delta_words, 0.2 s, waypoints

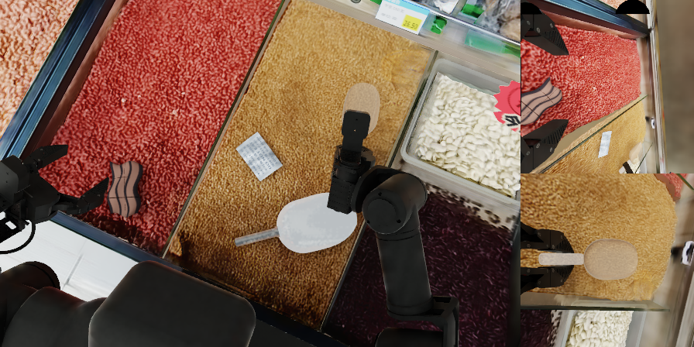R 219 1036 332, 20 83 52, 97 -11 -20, 22. L -344 953 281, 49 57 66, 79 2 -61, 108. Camera 1083, 0 97 26, 100 0 0

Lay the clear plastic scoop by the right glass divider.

R right 4 up 6 away 9 cw 1 tipleft 1 close 22
